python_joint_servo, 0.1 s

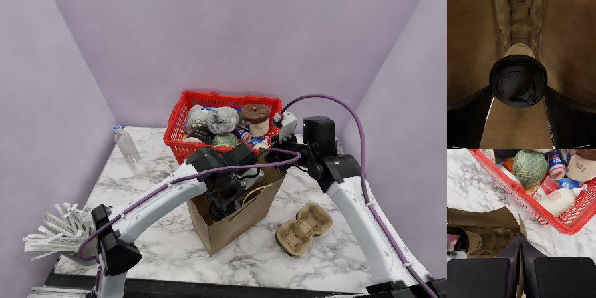R joints 14 85 88 -37 -25 -12, 386 -144 296, 64 58 -51, 64 -76 -6, 2. L joints -52 116 124 -80 -1 0, 260 -15 208, 21 -22 -95, -78 -63 -2, 77. Camera -42 -24 833, 64 3 -76, 5 -100 1
right.servo_j([0.236, 1.477, 1.529, -0.638, -0.428, -0.202])
right.gripper.move(0.002)
left.servo_j([-0.901, 2.027, 2.166, -1.400, -0.023, -0.005])
left.gripper.move(0.077)

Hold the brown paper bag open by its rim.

right.servo_j([0.237, 1.472, 1.528, -0.633, -0.427, -0.206])
right.gripper.move(0.000)
left.servo_j([-0.898, 2.048, 2.169, -1.424, -0.021, -0.003])
left.gripper.move(0.074)
